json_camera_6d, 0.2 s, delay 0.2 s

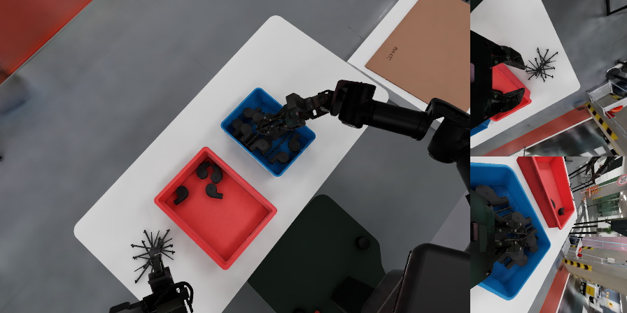R 87 -98 1068, -80 28 53, -18 -96 24, 3. L -227 307 879, -33 -16 93, -22 -95 -24, 54. Camera 1098, -2 -23 -97
{"right": {"position": [0.087, -0.098, 1.068], "rotation": [-0.573, -0.092, -0.814, -0.180, -0.955, 0.235], "gripper": 0.003}, "left": {"position": [-0.227, 0.307, 0.879], "rotation": [-0.919, 0.283, -0.273, -0.220, -0.946, -0.240], "gripper": 0.054}}

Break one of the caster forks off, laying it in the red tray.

{"right": {"position": [0.087, -0.106, 1.031], "rotation": [-0.572, -0.092, -0.815, -0.180, -0.955, 0.234], "gripper": 0.000}, "left": {"position": [-0.228, 0.306, 0.879], "rotation": [-0.919, 0.287, -0.272, -0.223, -0.944, -0.242], "gripper": 0.054}}
